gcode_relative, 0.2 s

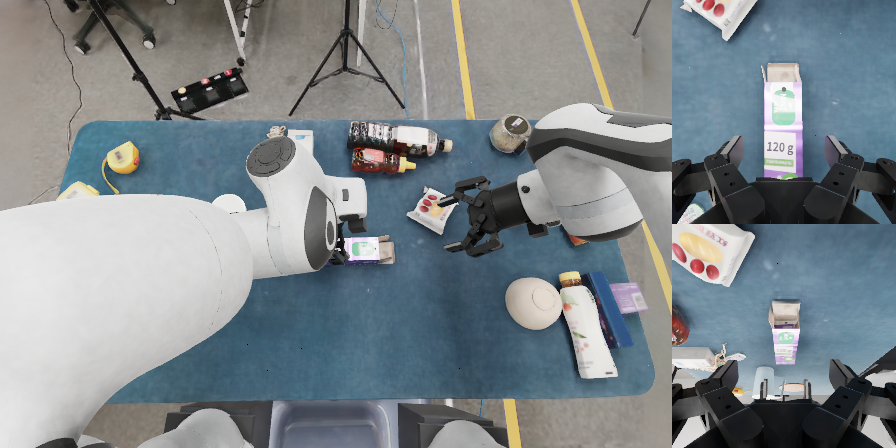R 428 -196 167, -5 70 -72, -100 -8 -1, 85. L 410 3 123, 1 -31 -95, -100 -7 1, 76. Camera 159 12 831, 37 1 -93, 4 -100 1

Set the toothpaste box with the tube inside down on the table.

M2
